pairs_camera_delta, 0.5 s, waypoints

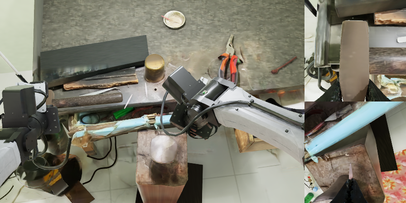R 91 66 833, -10 28 95, 89 45 -4, 3. L -282 33 839, -5 -19 98, 99 -10 3, 26. Camera 836, -1 -41 -91

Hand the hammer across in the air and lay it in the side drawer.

R: position x=+23 y=-24 z=+27 rotation rx=+4.3 ry=+6.5 rz=+26.6 grip=-3 | L: position x=+0 y=+0 z=+0 rotation rx=-0.1 ry=+0.2 rz=-0.6 grip=-26
